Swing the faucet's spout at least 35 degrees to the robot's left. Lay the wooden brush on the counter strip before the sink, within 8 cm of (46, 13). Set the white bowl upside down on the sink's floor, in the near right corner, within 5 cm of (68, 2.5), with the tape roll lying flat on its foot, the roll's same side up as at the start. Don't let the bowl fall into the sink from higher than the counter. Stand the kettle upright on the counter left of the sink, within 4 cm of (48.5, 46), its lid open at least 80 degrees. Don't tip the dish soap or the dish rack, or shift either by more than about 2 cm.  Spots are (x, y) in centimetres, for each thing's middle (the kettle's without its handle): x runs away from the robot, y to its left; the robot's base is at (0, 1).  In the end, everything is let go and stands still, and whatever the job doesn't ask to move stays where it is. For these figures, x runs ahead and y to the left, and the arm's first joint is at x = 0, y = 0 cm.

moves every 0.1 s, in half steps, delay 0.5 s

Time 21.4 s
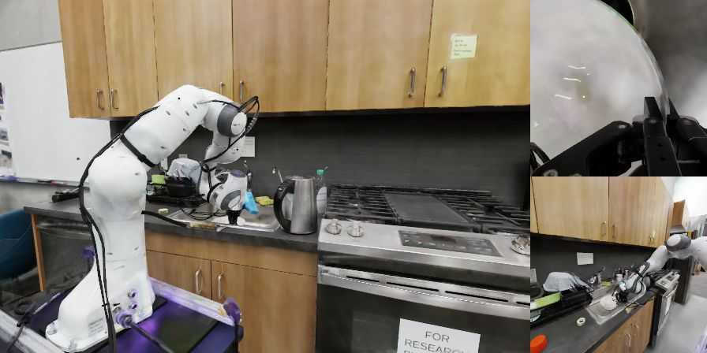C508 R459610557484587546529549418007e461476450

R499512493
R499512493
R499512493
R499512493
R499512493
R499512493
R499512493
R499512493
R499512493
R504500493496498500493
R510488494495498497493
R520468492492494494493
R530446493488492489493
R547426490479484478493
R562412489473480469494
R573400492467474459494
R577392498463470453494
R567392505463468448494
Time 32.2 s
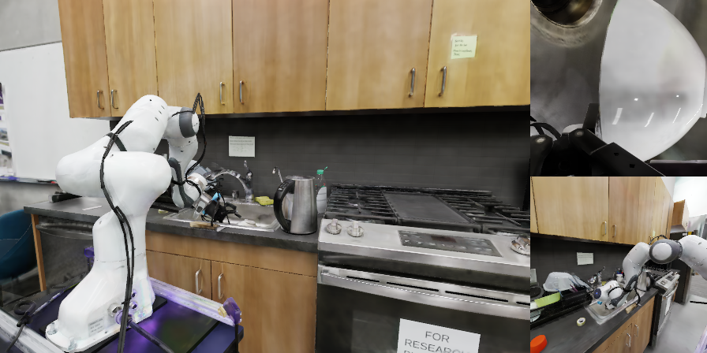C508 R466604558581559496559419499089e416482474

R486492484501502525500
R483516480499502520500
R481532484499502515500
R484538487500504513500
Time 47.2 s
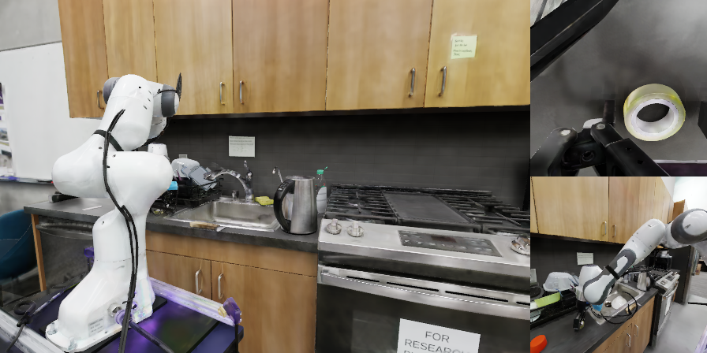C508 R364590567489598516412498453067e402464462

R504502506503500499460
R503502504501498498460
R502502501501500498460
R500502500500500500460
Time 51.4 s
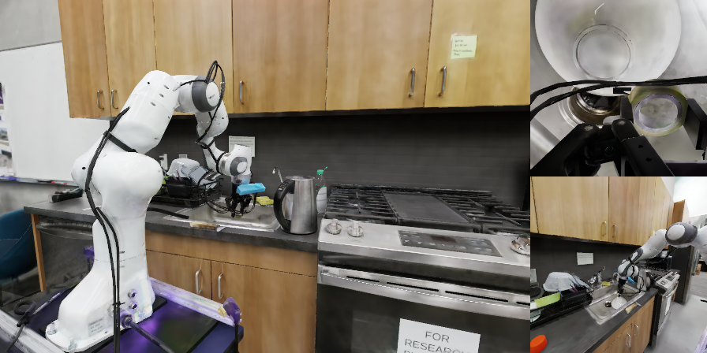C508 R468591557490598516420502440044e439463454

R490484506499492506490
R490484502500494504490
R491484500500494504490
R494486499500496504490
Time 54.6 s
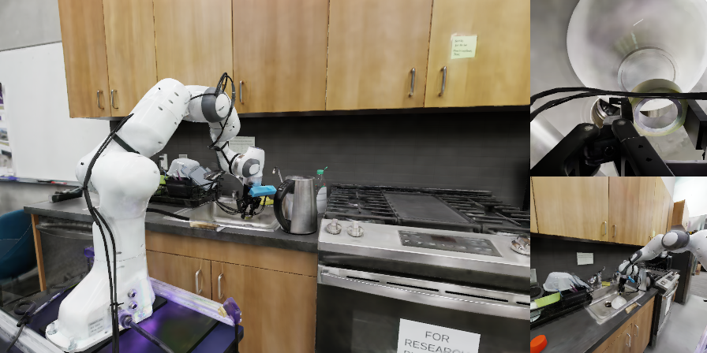C508 R477593560486598515423498437044e446470457

R514530525
R514524525
R516518526504498496522
R514516525504498496522
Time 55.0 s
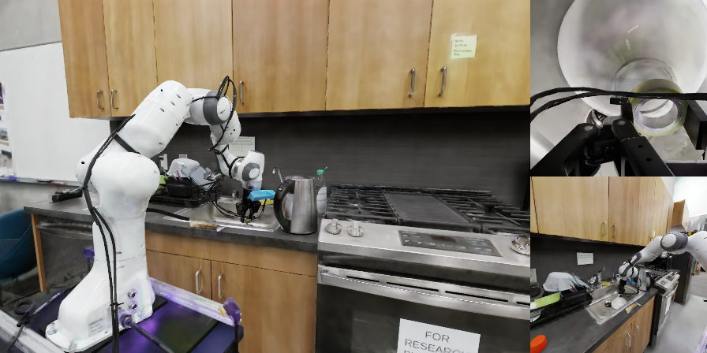C508 R477598559485598514422497437044e447472458

R515516523504498496522
R513516522504498497516
R512516520504498497507
R508514515
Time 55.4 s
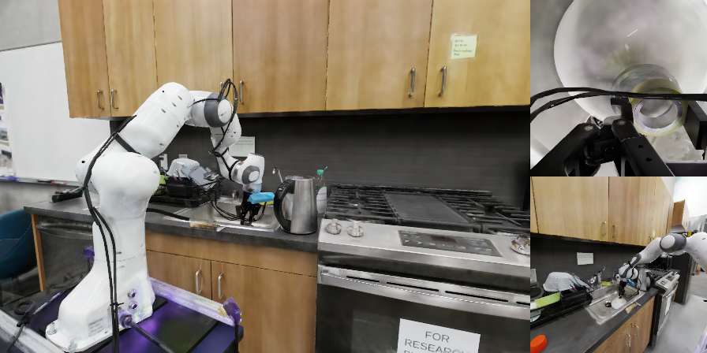C508 R476601559485598514422497437044e448473459

R506508510
R503502504
hold
R499496497
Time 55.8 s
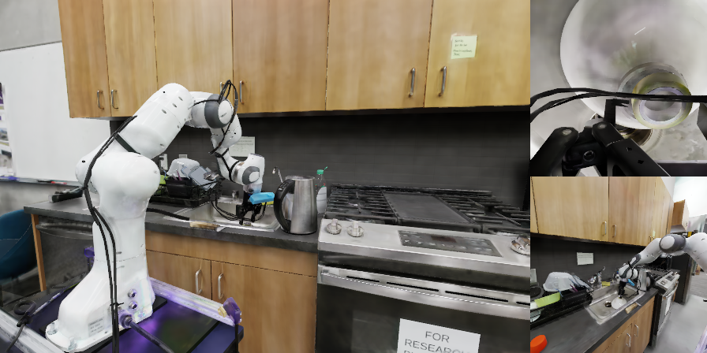C508 R477602560486598515423498437066e448474459

R500496496
R498498495
R498498495
R498498495
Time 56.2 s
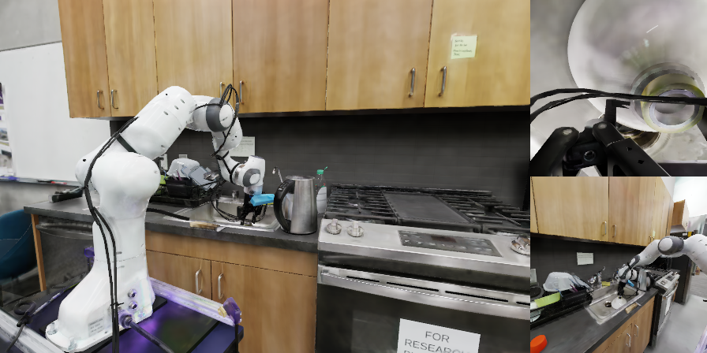C508 R478603562486598516423499436066e448476460

R498498495
R498498495
R498498495
R498498495
R498498495
R498498495
R498498495
R498496495
R500496496
R499496497
R499496497
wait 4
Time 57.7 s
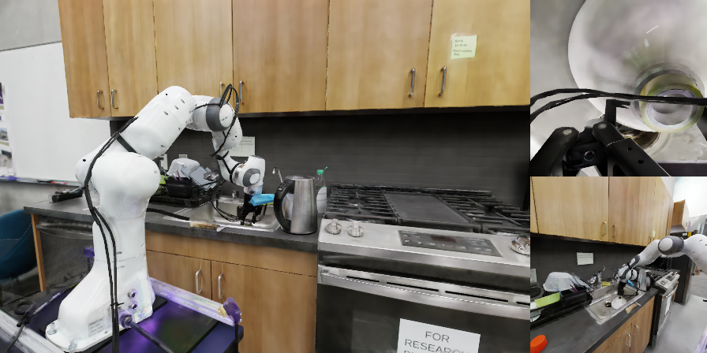C508 R478603562486598516423500436066e448476460

hold
R502482501495502497500
R503464499492502494500
R501432498486502488500
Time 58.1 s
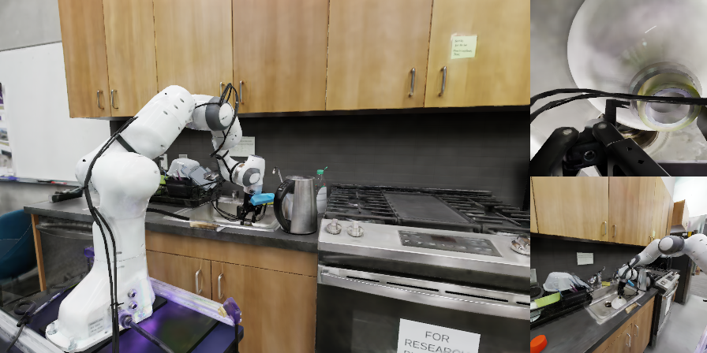C508 R478603562486598516423500436066e448475460

R499406497480502486500
R502390483474502480500
R509386469470502476500
R519392440464500469500
R528400418460500464500
R532404402456502462496
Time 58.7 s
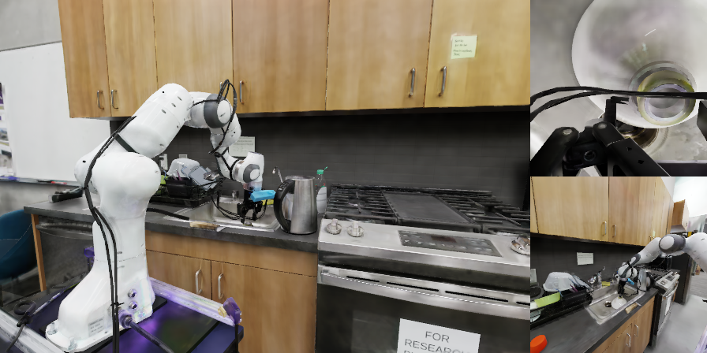C508 R479598561490599512424500436066e446473459

R532408393454502461500
R530408387455502460494
R530408387455500460500
R527406388456500458500
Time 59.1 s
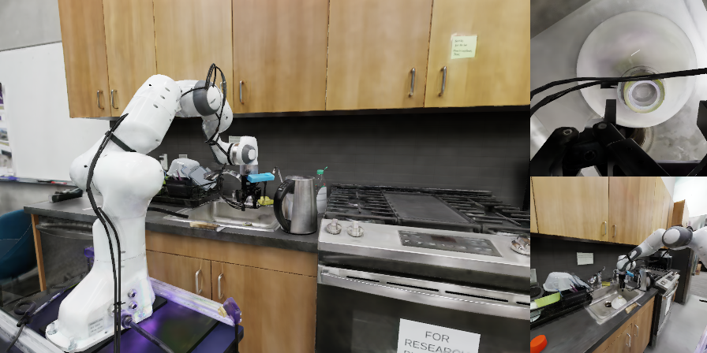C508 R481581554503600497425500434066e438465457

R526406390456500458500
R526404390456500458500
R525404392458498459500
R523412402462498461495
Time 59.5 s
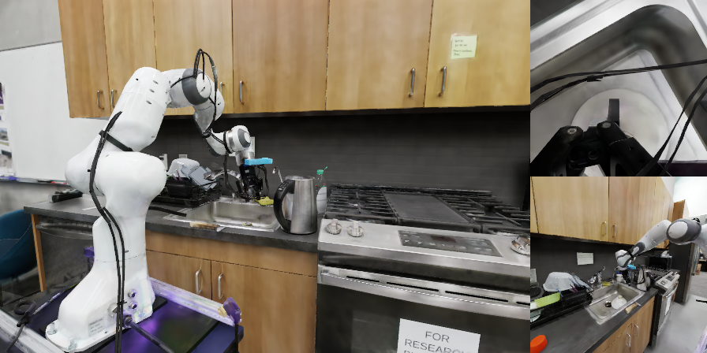C508 R488567538523594473425500434060e431458453

R520420412464498464495
R512438432474498471495
R506454452482498478500
R501472476489500486500
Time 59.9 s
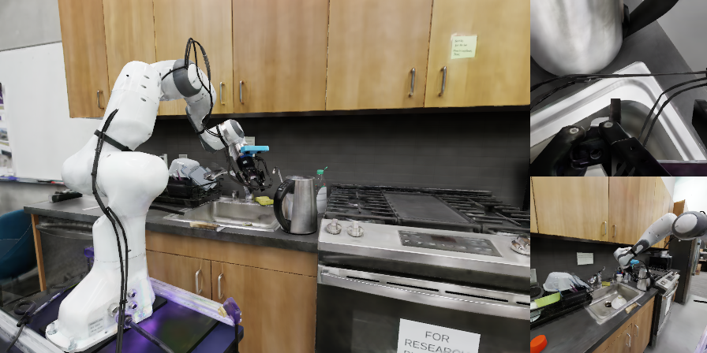C508 R493552520542577452426499433059e426454449

R496484491496500491500
R494490504499500493500
R494492508
R493494510
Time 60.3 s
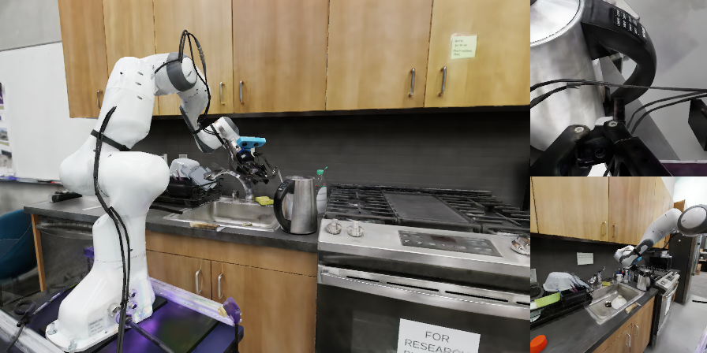C508 R498541506554559440427498432054e423451445

R493494510
R494494508
R496496507
R500498504
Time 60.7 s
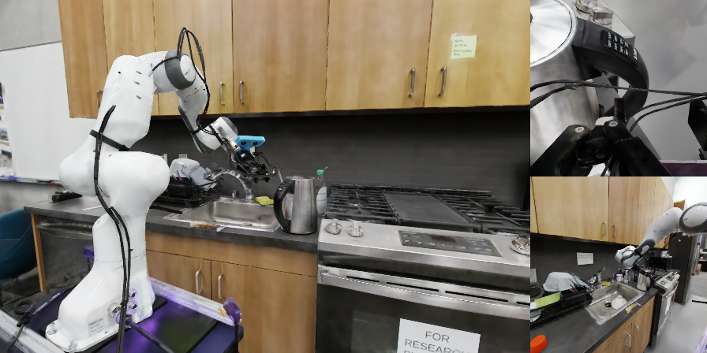C508 R498539503556555438427498432053e423450444

hold
hold
hold
hold
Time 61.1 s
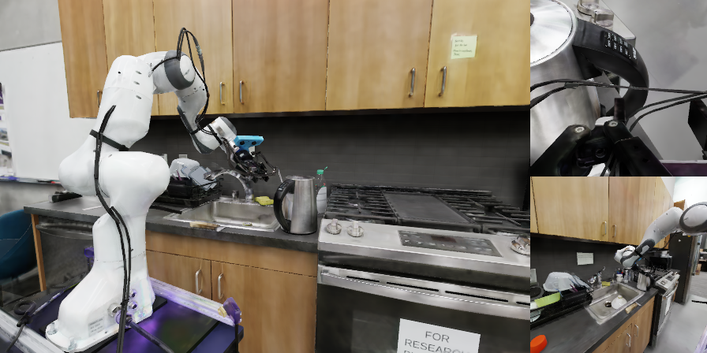C508 R498538504557554438427500432053e422450444

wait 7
R508514493504500506500
R517528484507498508500
R531552469514498516500
R541574454521496522500
R543582441521496524500
R539582437522496527500
R531572439518496522500
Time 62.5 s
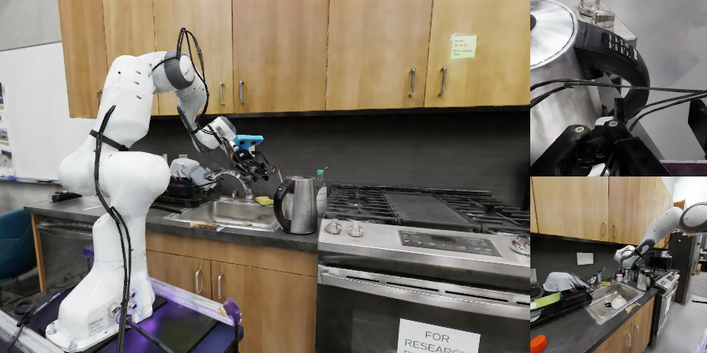C508 R498538504557554439427501432053e422450444

R526564444513494518500
R521558450509494513500
R518552455506494510500
R519544462504494506500
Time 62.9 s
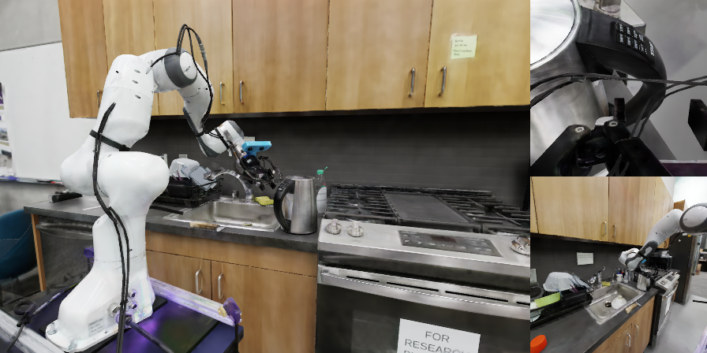C508 R506547499554561443427501432053e425449442

R519538467504494506500
R517532475504496504500
R514528480504496504500
R511520488503496504500
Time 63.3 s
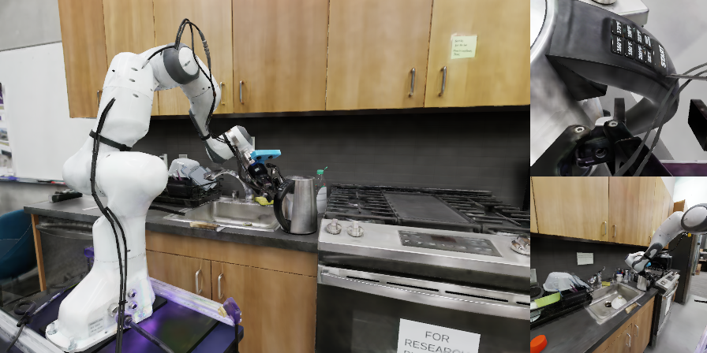C508 R512556492550567446427501432053e428448439

R506516492503496504500
R504514496503496504500
R504512497503494504500
R504512497503494504460
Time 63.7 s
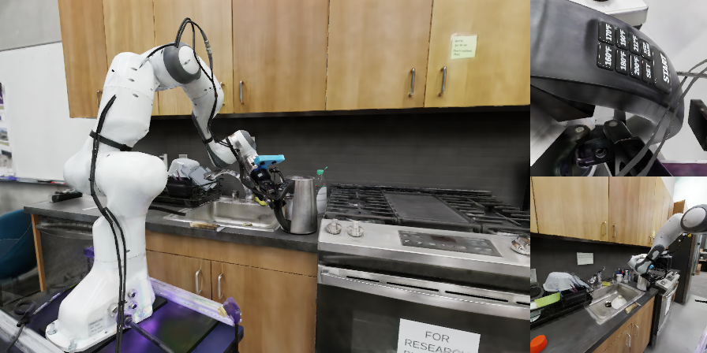C508 R514561487550568446427500432053e429448439

R504512497503496504460
R503510495501496503460
R502504496501498503460
R500500500502498501468
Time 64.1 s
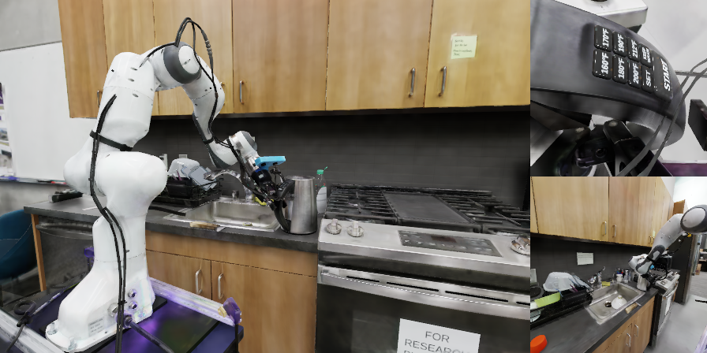C508 R515562486549569447427500432053e430448438

R500500500502498501469
R500500500502498501469
R500500500502498501469
hold
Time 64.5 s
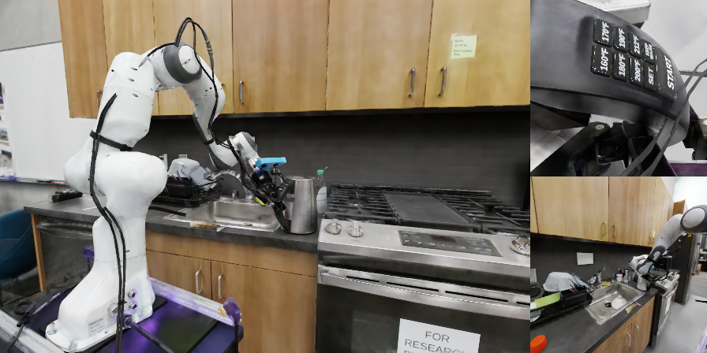C508 R515563486550569448428500431031e430448438

hold
hold
hold
hold
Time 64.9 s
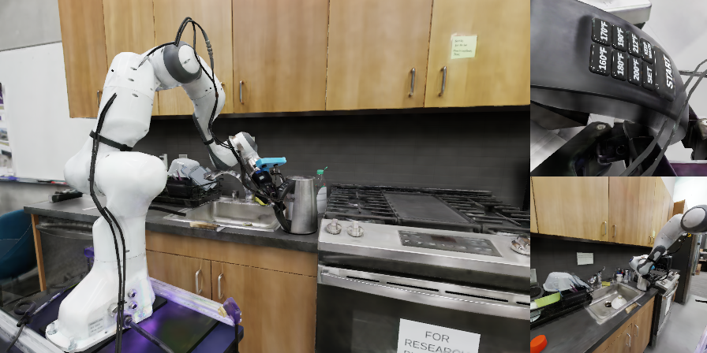C508 R515563486550569448428500430030e430448438

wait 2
R496500503
R496500503
R496500503
R496500503
hold
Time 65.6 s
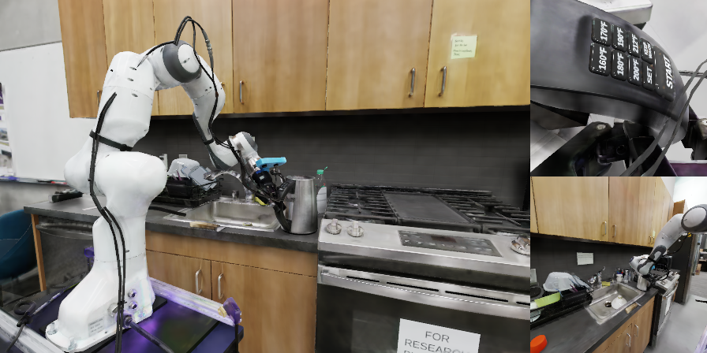C508 R516563486550570449429500430030e430447437

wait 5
R497488501499502497490
R497474501
R499452502497502492490
R500428500497502487490
R496410500495500484490
R493394496494500481490
R464390509495496479490
R438392520495490479490
R407400534496484480490
R388408540498482481490
R380416543501480480490
